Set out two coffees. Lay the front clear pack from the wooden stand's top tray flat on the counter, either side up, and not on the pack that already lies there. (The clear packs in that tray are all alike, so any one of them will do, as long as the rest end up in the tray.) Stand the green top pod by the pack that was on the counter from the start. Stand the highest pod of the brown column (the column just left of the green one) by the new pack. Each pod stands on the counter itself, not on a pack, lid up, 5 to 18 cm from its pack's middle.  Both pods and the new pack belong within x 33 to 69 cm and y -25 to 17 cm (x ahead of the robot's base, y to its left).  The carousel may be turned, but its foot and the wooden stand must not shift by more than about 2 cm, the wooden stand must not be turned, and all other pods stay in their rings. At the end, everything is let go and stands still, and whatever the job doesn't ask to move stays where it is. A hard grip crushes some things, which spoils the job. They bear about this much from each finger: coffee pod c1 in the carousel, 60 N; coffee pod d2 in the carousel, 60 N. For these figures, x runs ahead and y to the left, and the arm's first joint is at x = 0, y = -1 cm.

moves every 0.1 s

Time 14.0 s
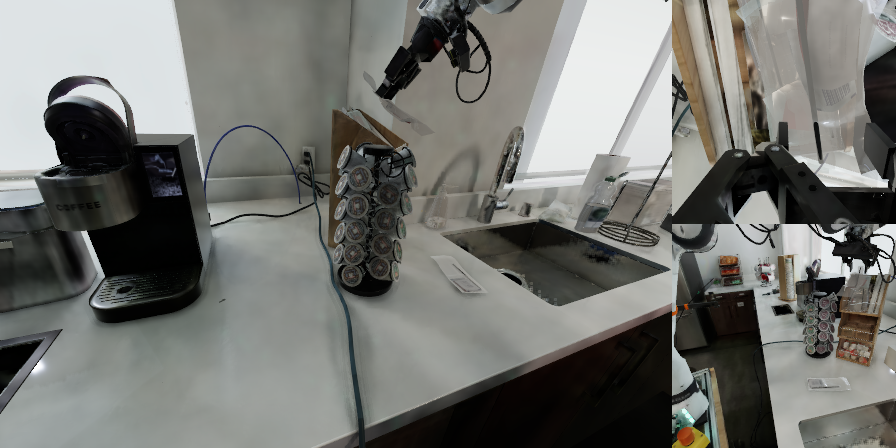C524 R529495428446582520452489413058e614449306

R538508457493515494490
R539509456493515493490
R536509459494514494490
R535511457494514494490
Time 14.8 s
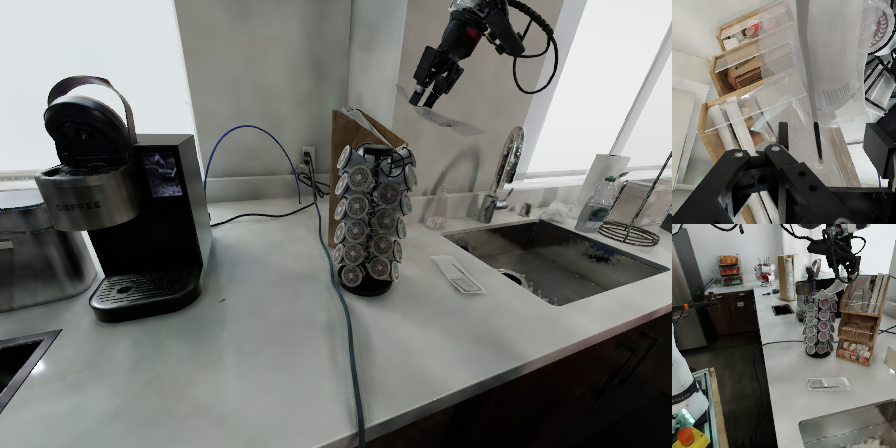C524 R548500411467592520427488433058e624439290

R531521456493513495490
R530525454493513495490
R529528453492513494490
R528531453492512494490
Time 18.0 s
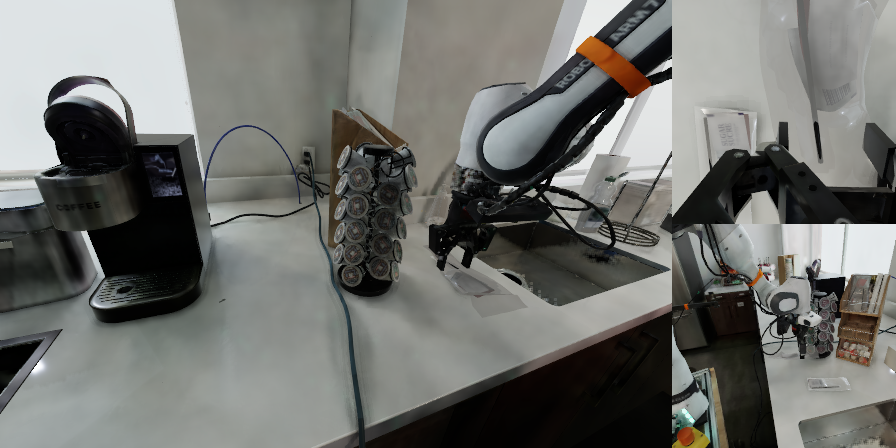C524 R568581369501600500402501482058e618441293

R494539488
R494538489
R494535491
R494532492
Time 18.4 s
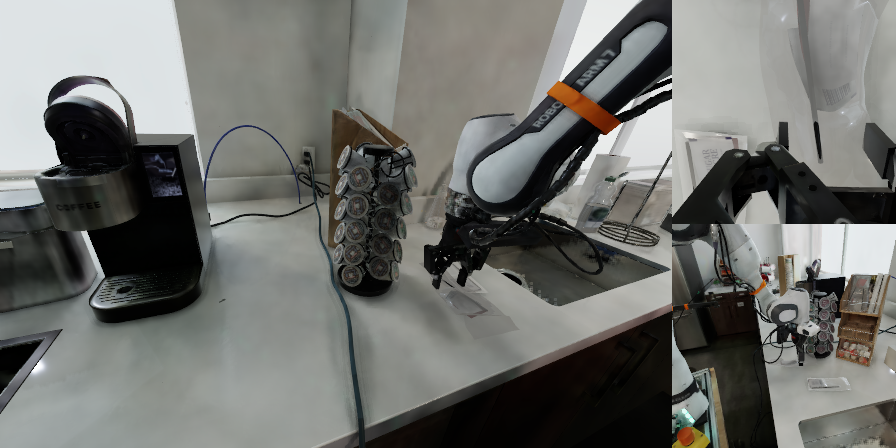C524 R567592367502600499402502483058e613445298

R494524493
R495521494
R494517496
R495516496
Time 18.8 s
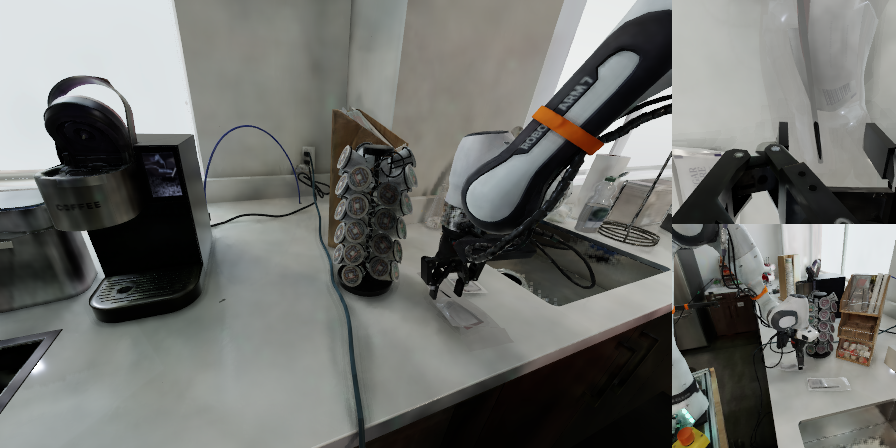C524 R566597366502600499402502483058e610447301

R495515496
R496514496
R496513496
R496513496
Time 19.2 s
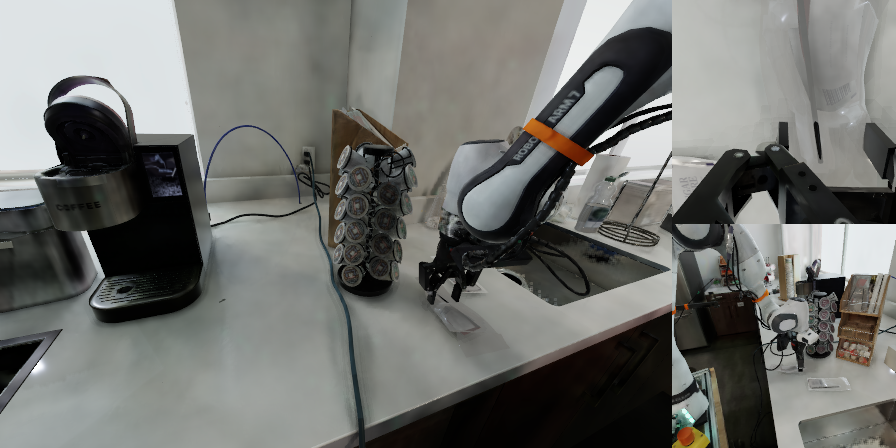C524 R566601366502600499402502483058e608449303

R496512496
R497509496
R497506496
R498504497
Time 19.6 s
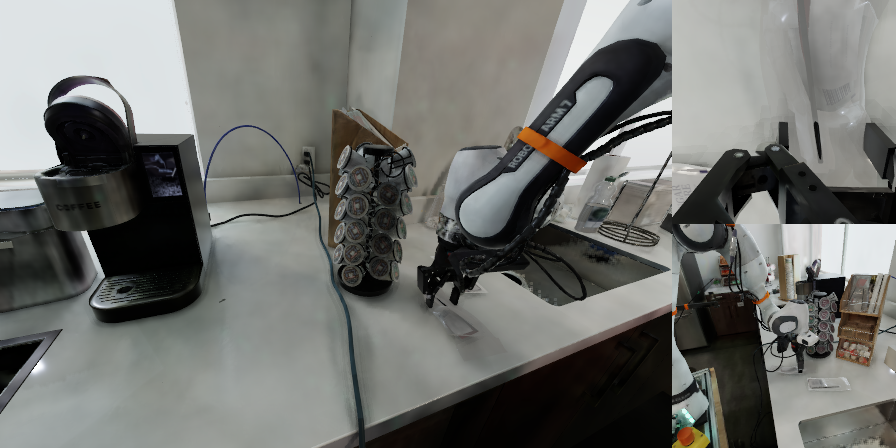C524 R565603366502600499402502483058e607451304

R498502497
R498502496
R498502496
R499502496
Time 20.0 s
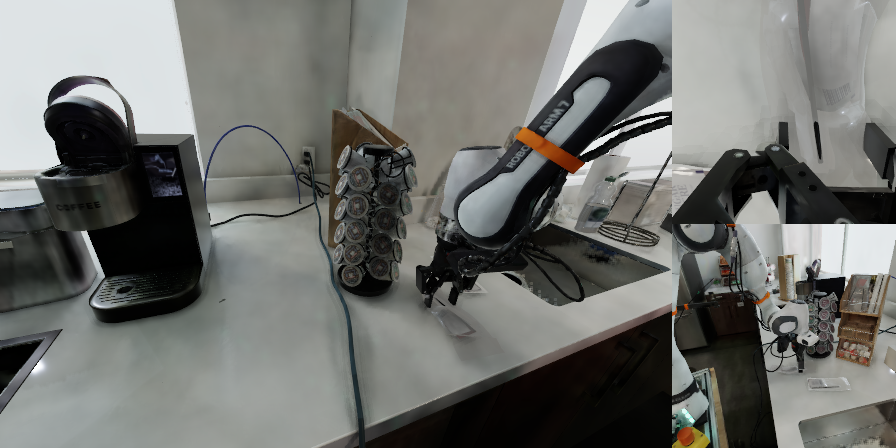C524 R564604366501600499401501484058e607451304

R501502496
R502501496
R502500497
R502499498
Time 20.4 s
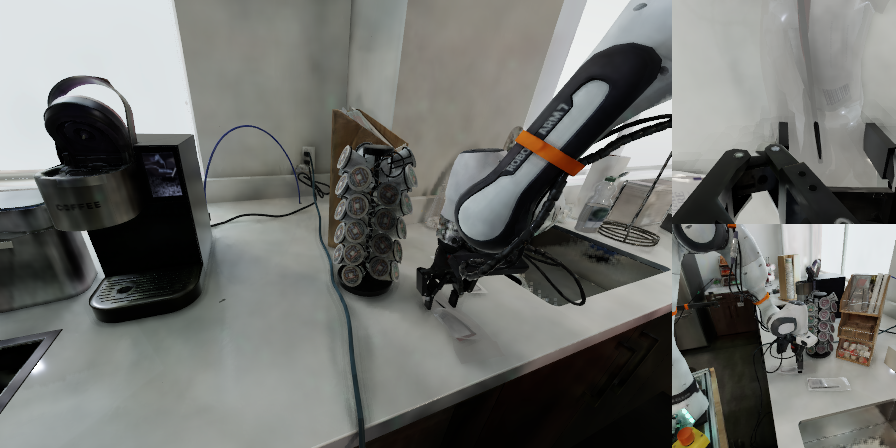C524 R565604366500600499401500484058e607451304

R501498499
R500498499
R500498499
R500498499
R500498499
R500498499
R500498499
R500498499
R500498499
R500498499
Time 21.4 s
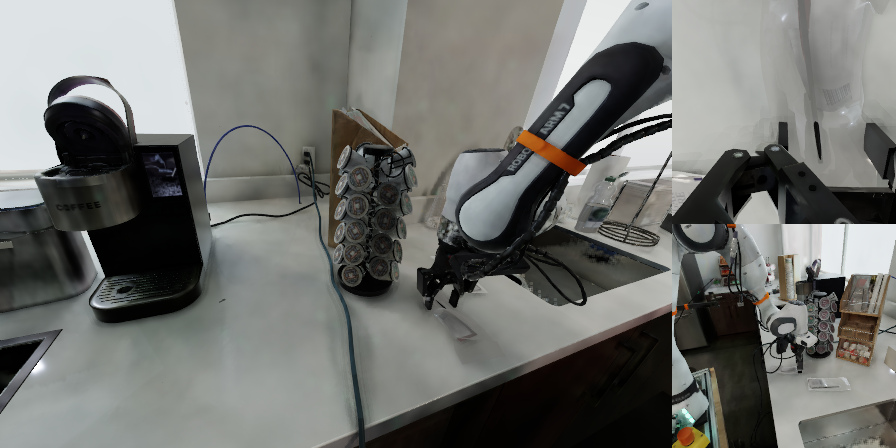C524 R565604365500600500401500483058e607451304

hold
hold
hold
hold
hold
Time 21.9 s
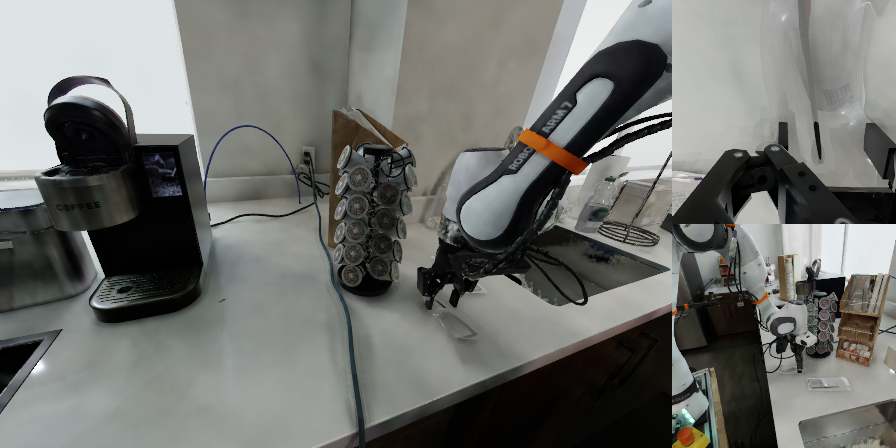C524 R565604365500600500401500483058e607451304

R500500501500500499514
R500500501500500499514
R501500501500500499514
R501500501500500499507
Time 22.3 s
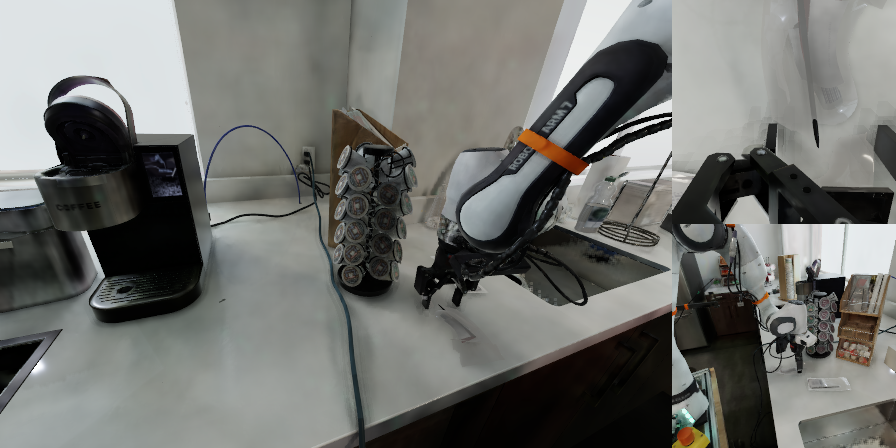C524 R564604365500600500402500483072e607451304

R502500502
R502500501
hold
hold
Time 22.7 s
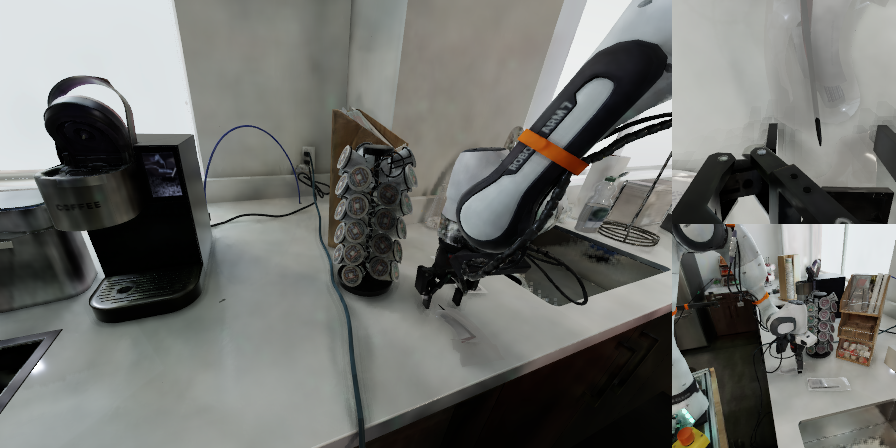C524 R565604365500600500401500483072e607451304

hold
hold
hold
R499490501
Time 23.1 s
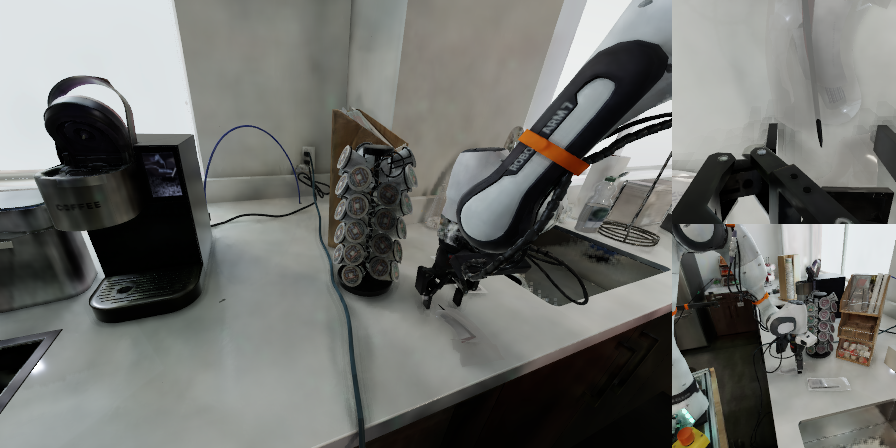C524 R565604365501600500402501483072e607451304

R499480501
R499462501
R499447501501499501500
R498435501503495503500
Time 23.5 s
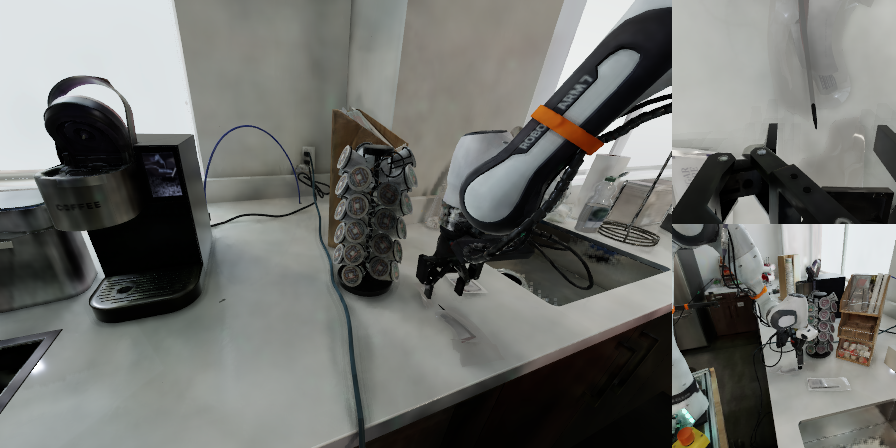C524 R564595366501600500402501482072e611446299

R498428499506491505500
R499429496508486507500
R500432494510481508500
R501436493511478508500
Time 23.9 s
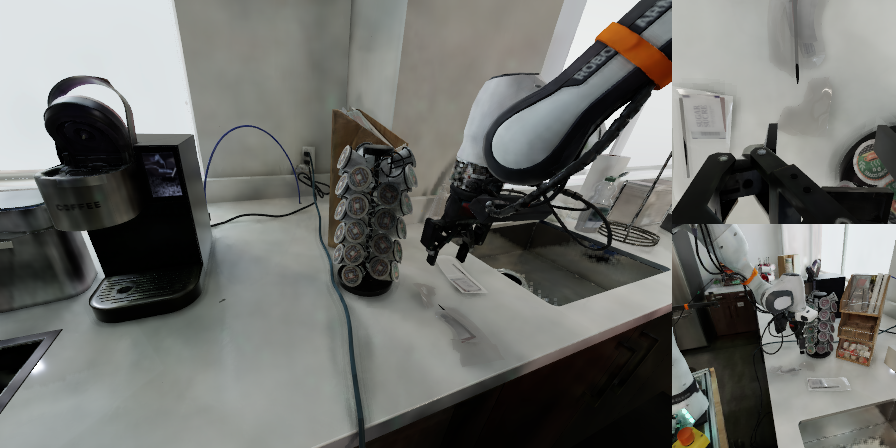C524 R562576368495600507404497473072e620439289

R501439493512477508500
R500441494512477508500
R499441496513476509500
R496442498513476510500
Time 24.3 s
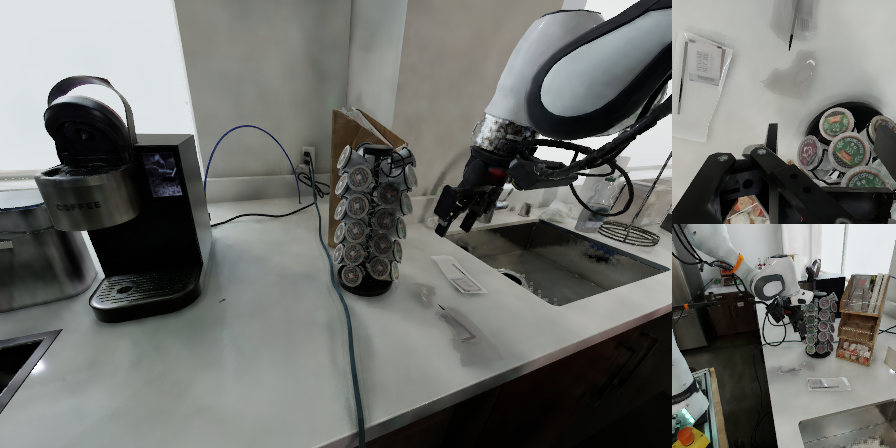C524 R561556368485597516414495450072e632434276

R493443499513477511500
R489445501514477511500
R485447503514477511500
R479450506514477511500
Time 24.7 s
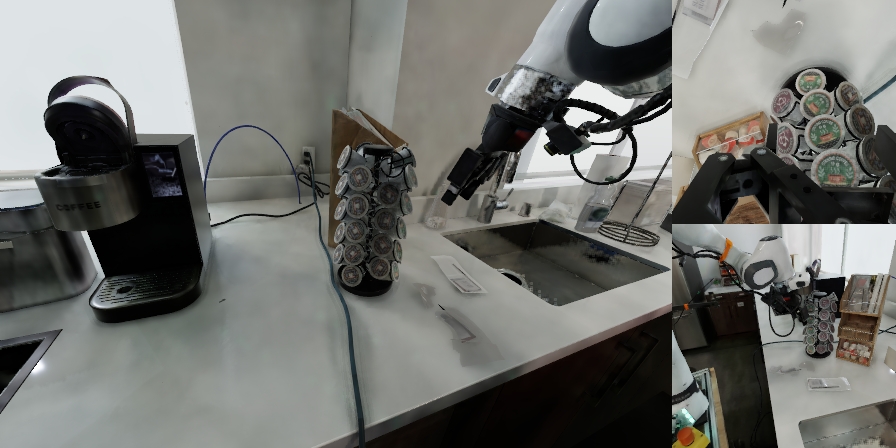C524 R558539368472593523427494432072e642433268

R475452509514477511500
R466455515514477510500
R459457520515477510500
R467470519511483507500
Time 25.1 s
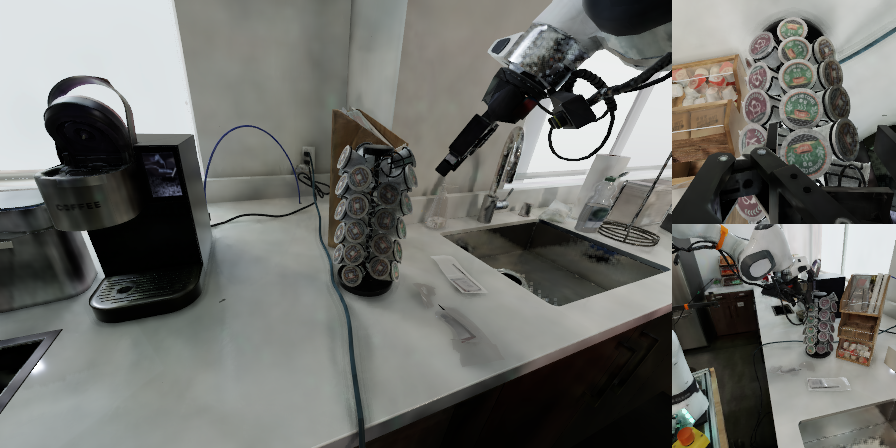C524 R551527369459588525443496418072e647434266

R478483516508490505500
R488494514505495502500
R492500513504498501500
R493501512503499501500
